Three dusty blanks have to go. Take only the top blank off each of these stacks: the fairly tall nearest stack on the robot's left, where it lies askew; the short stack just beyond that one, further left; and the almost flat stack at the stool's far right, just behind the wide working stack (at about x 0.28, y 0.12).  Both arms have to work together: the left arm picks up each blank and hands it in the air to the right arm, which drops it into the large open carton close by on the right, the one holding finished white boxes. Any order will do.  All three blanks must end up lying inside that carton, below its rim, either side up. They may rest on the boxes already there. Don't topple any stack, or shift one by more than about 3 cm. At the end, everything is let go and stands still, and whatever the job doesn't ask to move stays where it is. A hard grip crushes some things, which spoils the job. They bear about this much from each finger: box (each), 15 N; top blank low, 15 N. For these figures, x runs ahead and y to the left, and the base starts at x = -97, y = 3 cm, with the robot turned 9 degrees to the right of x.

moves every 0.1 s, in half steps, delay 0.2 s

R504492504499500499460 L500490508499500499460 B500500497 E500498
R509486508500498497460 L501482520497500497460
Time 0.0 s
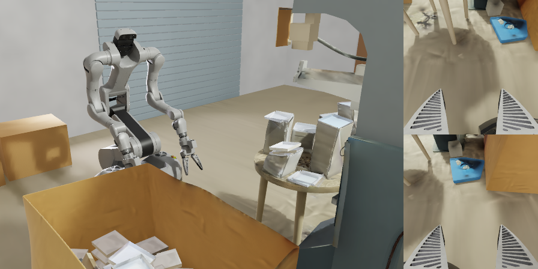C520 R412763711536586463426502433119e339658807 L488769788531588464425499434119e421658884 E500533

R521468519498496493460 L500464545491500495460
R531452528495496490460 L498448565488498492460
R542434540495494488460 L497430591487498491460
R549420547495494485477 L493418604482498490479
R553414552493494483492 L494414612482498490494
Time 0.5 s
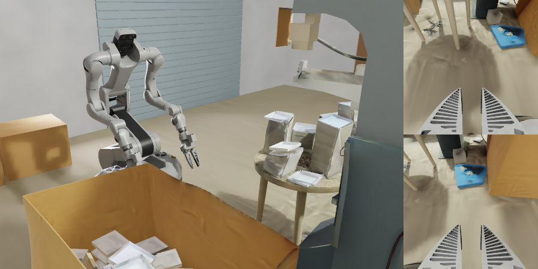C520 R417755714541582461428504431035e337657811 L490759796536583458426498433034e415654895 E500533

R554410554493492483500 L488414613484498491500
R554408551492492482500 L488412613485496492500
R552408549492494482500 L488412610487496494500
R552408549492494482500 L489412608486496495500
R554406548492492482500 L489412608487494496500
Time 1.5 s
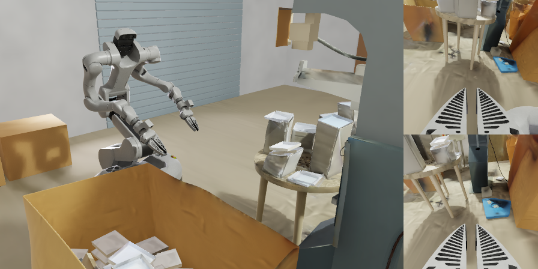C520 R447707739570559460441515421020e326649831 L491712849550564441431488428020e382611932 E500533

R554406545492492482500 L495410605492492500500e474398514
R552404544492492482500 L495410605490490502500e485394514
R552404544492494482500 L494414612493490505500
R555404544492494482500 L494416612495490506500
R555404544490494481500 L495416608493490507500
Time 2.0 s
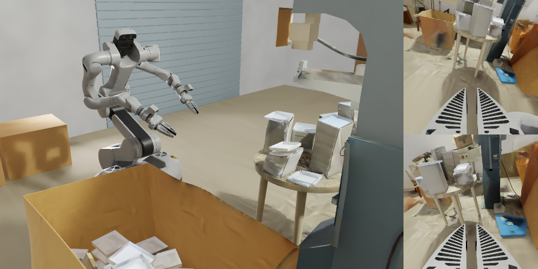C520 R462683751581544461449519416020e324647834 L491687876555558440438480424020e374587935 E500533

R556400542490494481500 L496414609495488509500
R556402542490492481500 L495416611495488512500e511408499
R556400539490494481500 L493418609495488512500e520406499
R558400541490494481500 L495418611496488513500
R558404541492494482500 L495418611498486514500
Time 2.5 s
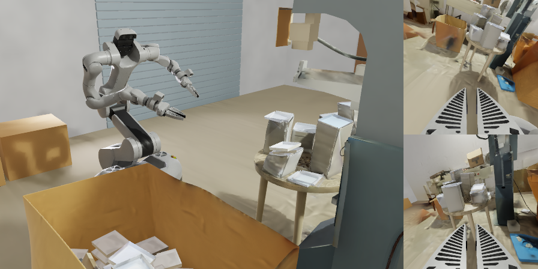C520 R476659764589527464458521411020e325647835 L492663902558557441447471420020e373567934 E500533

R555406538491494484500 L495418608497486516500
R544420531492494485500 L495428592497488516500
R537434525495496488500 L497440581498490514500
R525456517497498492500 L497460554499492510500
R518472510497498495500 L498476533500496506500e506496500
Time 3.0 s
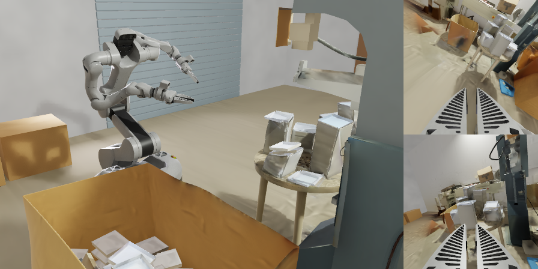C520 R488637774594512468467520408020e331648833 L491642928558561446460463416020e379549933 E500533

R509486502 L498488514e499506501
R504492501
R501496501
R501496501
R501496501
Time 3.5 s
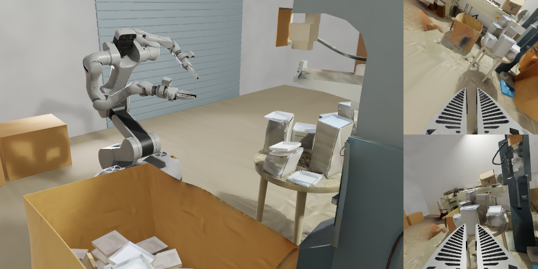C520 R491632776595509469468520407020e333649833 L491637934557563447463462415020e382546933 E500533

R501496501
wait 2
B505501498
B510501495
B515502494
B519503492
B521503492
B522504492
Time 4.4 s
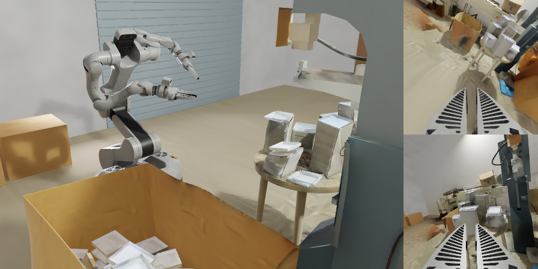C520 R492632774595509469467520408020e334649832 L493638932556563447463462416020e384547932 E500533

B522505492
B522505492
B522505491
B521505491
B521505491
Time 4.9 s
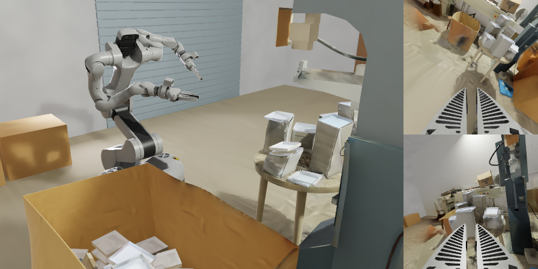C520 R495632768594509467466520408020e339649829 L499638926555563445461462416020e390547928 E500533

B521505492
B522505492
B522505492
B522505491
B522506491
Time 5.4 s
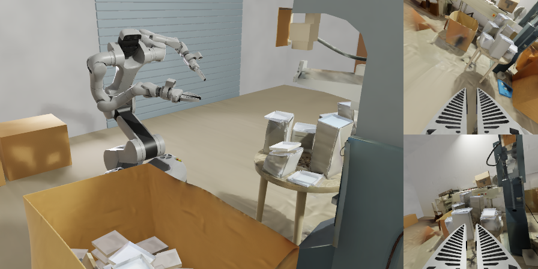C520 R498632761593509465464520409020e343649826 L506638919554563444459462417020e397547924 E500533

B522506491
B522506492
B522505492
B522505492
B521505492
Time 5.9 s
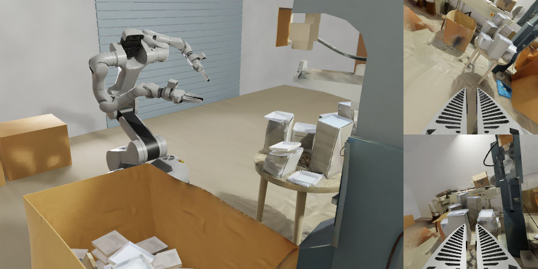C520 R502632755592509463462520410020e348649822 L512638912553563443457462418020e403547919 E500533

B521505491
B521505491
B521505491
B522505492
B522506492
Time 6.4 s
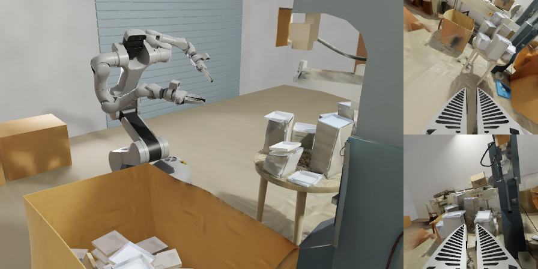C520 R505632748592509461460520411020e352649819 L519638905552563442456462419020e410547915 E500533

B522506492
B522506492
B522505492
B521505491
B521505491
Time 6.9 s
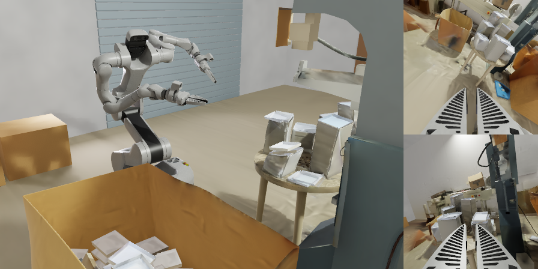C520 R508632742591509459458520411020e357649815 L525638899550563441454462420020e416547910 E500533

B521505491
B521505492
B522506492
B522506492
B522506491
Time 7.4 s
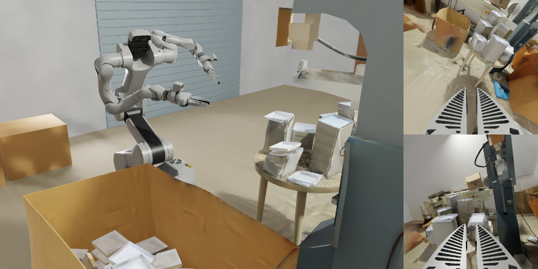C520 R510632735590509457456520412020e361649812 L531638891549563440452462421020e423547905 E500533

B522505492
B522505492
B521505492
B521505491
B521505491
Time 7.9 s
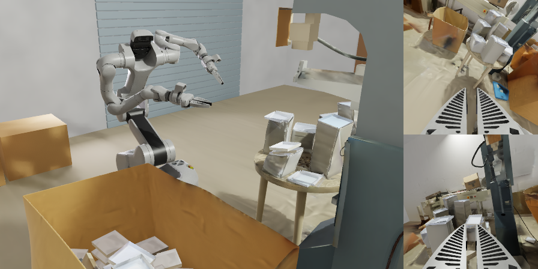C520 R513632728589509455454520413020e366649808 L537638884548563439451462422020e429547900 E500533

B521505491
B522505492
B522505492
B522505492
B522505491
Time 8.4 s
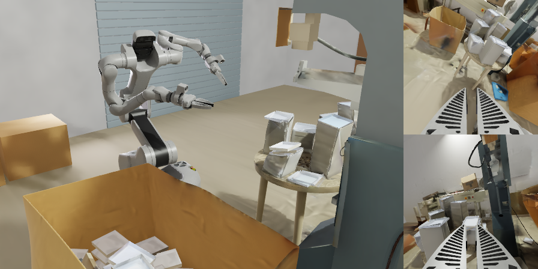C520 R516632721588509453453520414020e370649805 L543638877547563438449462423020e435547895 E500533

B521504491
B521504491
B521504492
B522504492
B522504492
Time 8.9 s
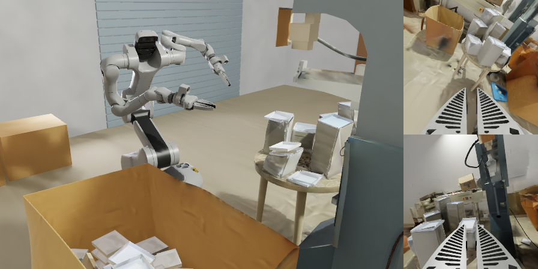C520 R518632715587509451451520415020e374649801 L549638869545563437447462424020e442547890 E500533

B522503492
B522503491
B522503491
B522502491
B522502492
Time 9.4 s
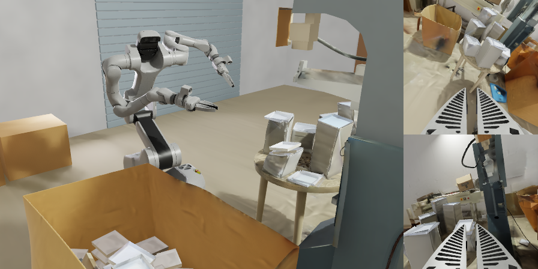C520 R521632708586509450449520416020e379649797 L554638862544563436446462425020e448547885 E500533

B522502492
B522501492
B522501492
B522501492
B522501491
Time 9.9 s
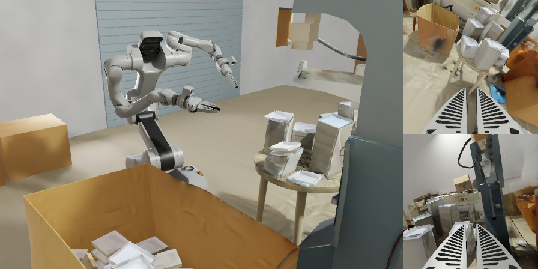C520 R523632701585509448447520417020e383649793 L560638855543563435444462426020e454547880 E500533

B522501491
B523501491
B523501492
B523501492
B523501492
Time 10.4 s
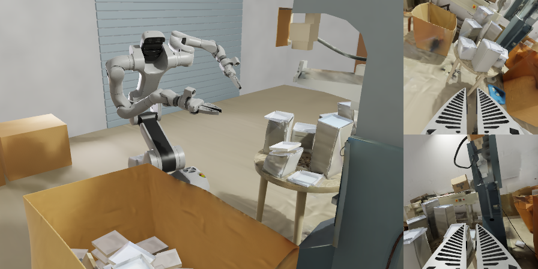C520 R525632694584509446445520419020e387649789 L565638847541563434443462428020e459547874 E500533

B522501492
B522501492
B522501491
B522501491
B522501491
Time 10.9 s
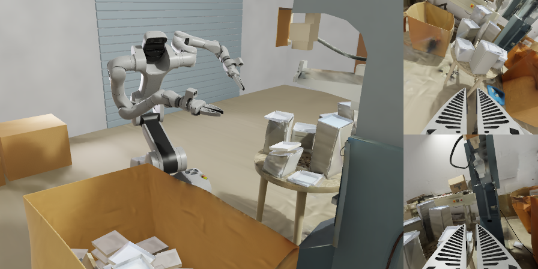C520 R527632687583509444444520420020e390649785 L570638839540563433441462429020e465547868 E500533

B523501492
B523501492
B523501492
B523501491
B522501491
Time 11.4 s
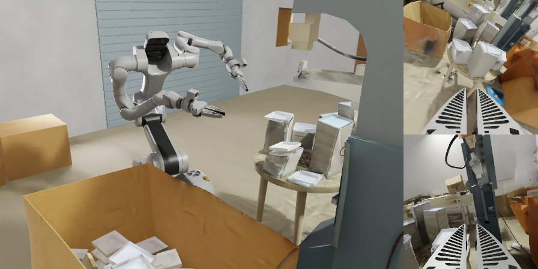C520 R528632680581509443442520421020e394649781 L575638831538563432440462430020e470547863 E500533

B522501491
B522501492
B522501492
B522501492
B522501492
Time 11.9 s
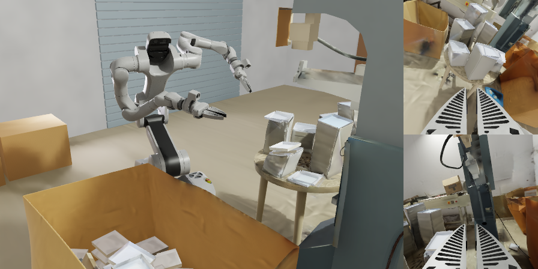C520 R530632673580509441440520422020e398649777 L579638823537563432438462431020e476547857 E500533

B523501491
B523502491
B523502491
B523502492
B522501492
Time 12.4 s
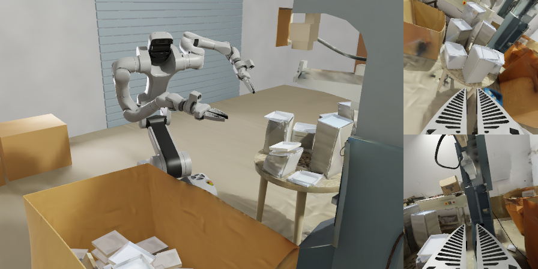C520 R531632666579509439439520423020e401649772 L584638814535563431437462433020e481547851 E500533

B522501492
B522501492
B523501492
B523501492
B523501491
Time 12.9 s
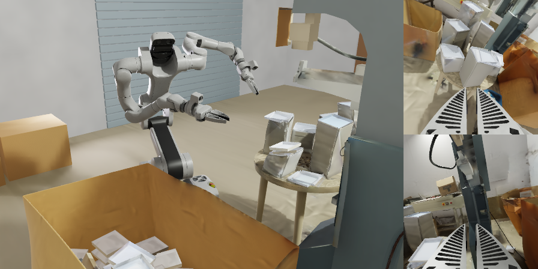C520 R532632659578509438437520425020e405649768 L588638806534563430435462434020e486547845 E500533

B523501491
B522501491
B522502492
B522502492
B523502492
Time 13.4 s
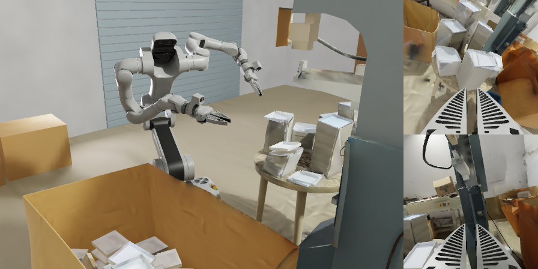C520 R533632651576509436436520426020e408649763 L592638798533563429434462435020e491547838 E500533

B523501491
B523501491
B523501492
B523501492
B522501492
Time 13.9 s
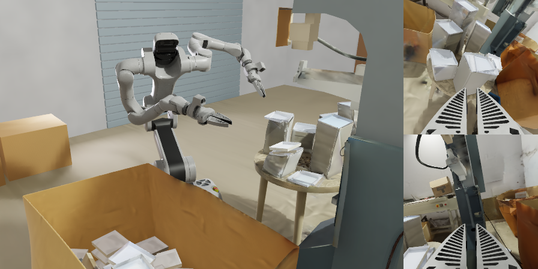C520 R534632644575509434434520427020e411649759 L596638789531563429433462437020e496547832 E500533

B522502492
B517501494
B513500496
B508500498
B505499499
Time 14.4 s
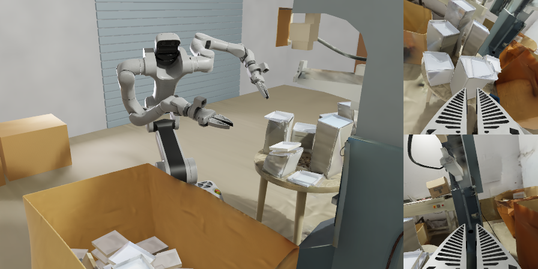C520 R535632637574509433433520429020e414649754 L600638781530563428432462438020e500547826 E500533

hold
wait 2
L506504487
L513506477500498500500
L527512452499494502500
L537520434499492502500
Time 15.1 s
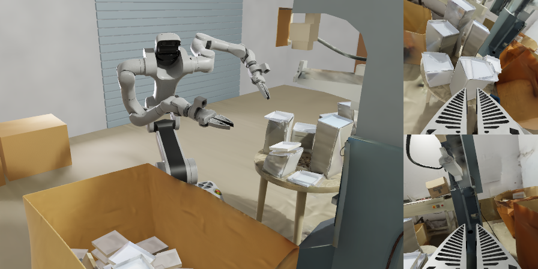C520 R535632636574509433433520429020e415649753 L601638779530563428432462438020e501547825 E500533

L539526422500492500500e512534514
L542528419500490500500e516542515
L538532418497492501500
L537534421497496501500
L528530437
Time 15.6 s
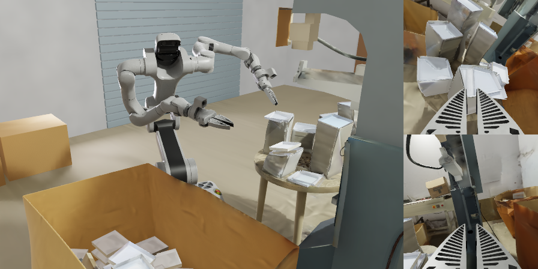C520 R535632636574509433433520429020e415649753 L612644763536564432438462432020e505552827 E500533

L517526453
L513520466
L511516472
L509514478
L510514480
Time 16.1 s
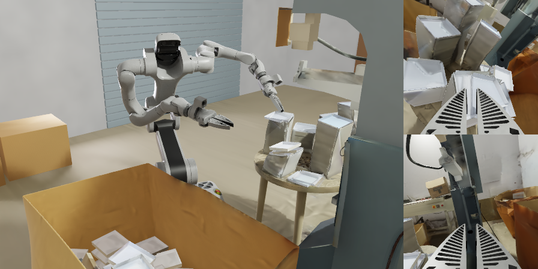C520 R535632636574509433433520429020e415649753 L618651751536563432439461431020e513558829 E500533

L508506488
L506500494
L504498499
hold
hold
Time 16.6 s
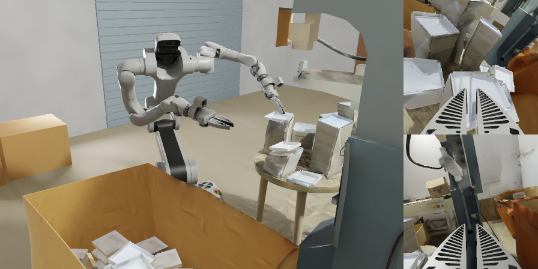C520 R535632636574509433433520429020e415649753 L619653748536563432438461431020e515560829 E500533

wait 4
L500502500
L499504497
L499504497
L497504497
L500500500
hold
hold
hold
L498502499
L496504499
L496504499
L498504499500500500480
L498504499500500500480
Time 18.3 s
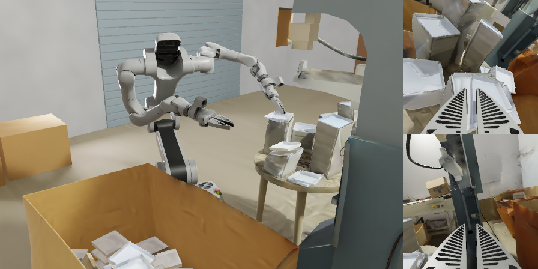C520 R535632636574509433433520429020e415649753 L620653748537563432439461431020e515560829 E500533

hold
hold
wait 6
L499488497
R500498500 L497476497
R503492497 L489454476
